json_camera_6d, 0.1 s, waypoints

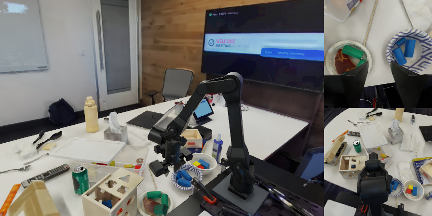R 37 280 819, -5 84 54, 84 -26 48, 42. Camera 659, 3 -94 -34
{"arm": {"position": [0.037, 0.280, 0.819], "rotation": [-0.544, -0.480, 0.688, 0.837, -0.260, 0.481], "gripper": 0.042}}

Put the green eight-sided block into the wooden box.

{"arm": {"position": [0.017, 0.314, 0.734], "rotation": [-0.757, -0.349, 0.553, 0.653, -0.384, 0.653], "gripper": 0.048}}
